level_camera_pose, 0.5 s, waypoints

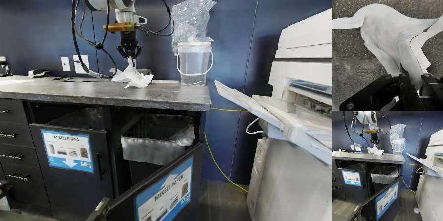R -167 26 829, 3 99 13, -97 0 25, 13. Camera 161, 0 30 95, 100 0 0
R458507457503599513403500525013

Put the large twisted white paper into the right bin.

R459505431483597520433474569001
